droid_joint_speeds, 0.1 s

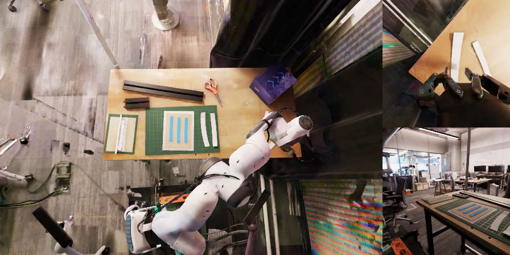R joints -34 49 -25 -77 19 122 -14, 454 -587 32, 0 -1 -100, 73 69 -1, 51. Camera 225 -60 1308, 24 -1 -97, -3 -100 0

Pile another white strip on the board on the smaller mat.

[0.00, 0.00, 0.00, 0.00, 0.00, 0.00, 0.00, 0.42]
